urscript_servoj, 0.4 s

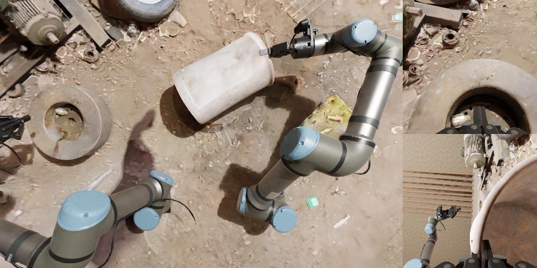R joints 68 -41 48 -15 -28 -85, 697 -188 273, -8 99 -8, 4 -7 -100, 7. L joints -20 -106 -77 -97 57 109, 457 738 307, 46 -36 -81, -59 -80 2, 0. Camera 451 17 1110, -8 4 -100, -1 -100 -4
servoj([1.1864, -0.7093, 0.8354, -0.2579, -0.4913, -1.4846]) # right
rq_move(236) # right
servoj([-0.3514, -1.8544, -1.3521, -1.6980, 0.9992, 1.8992]) # left
rq_move(255) # left

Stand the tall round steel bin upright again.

servoj([1.1961, -0.7548, 0.8746, -0.3042, -0.4832, -1.4465]) # right
rq_move(255) # right
